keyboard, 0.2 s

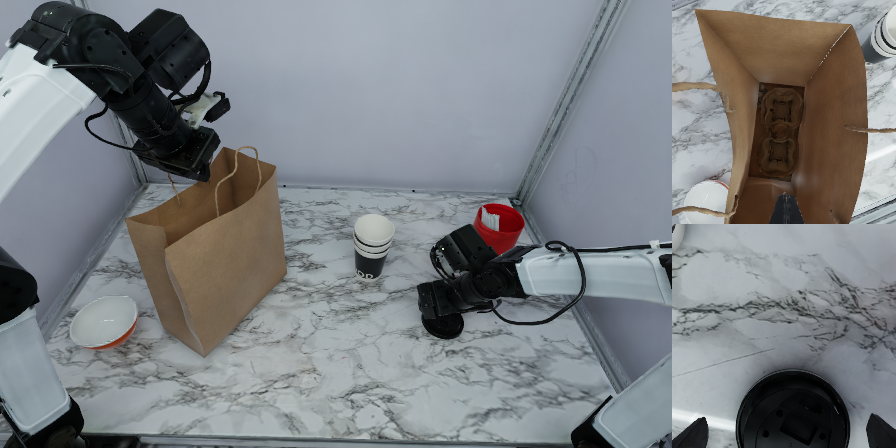R 250 632 477, -10 89 44, 98 0 21, 93. L -193 331 480, 17 89 41, 92 0 -39, 2. Camera 682, 3 66 75, 100 -4 0

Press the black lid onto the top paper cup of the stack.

R> d3 s6 L> x1
